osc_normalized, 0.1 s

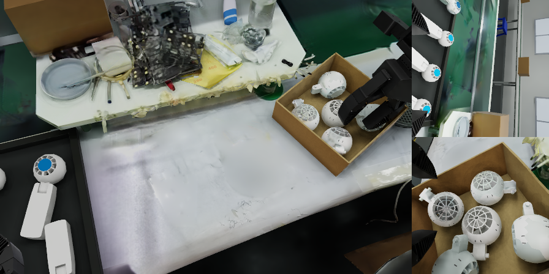R 269 -428 91, 11 48 -87, -45 -75 -48, 69. L 474 230 230, 95 -14 -27, -15 -99 -2, 94. Camera 173 49 730, 37 -32 -88, -65 -76 0

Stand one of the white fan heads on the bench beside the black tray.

[-0.004, -0.003, -0.045, 0.002, 0.005, -0.003, -0.45, 0.000, 0.000, 0.000, 0.000, 0.000, 0.000, -1.00]
